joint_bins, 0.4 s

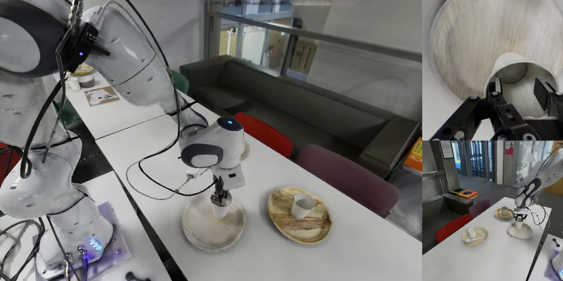R joints -27 6 2 -145 1 151 40, 416 -195 121, -1 1 -100, 91 41 -1, 44. Camera 100 -523 765, 48 61 -63, 80 -60 3

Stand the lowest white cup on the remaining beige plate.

129 146 127 127 129 147 128 127
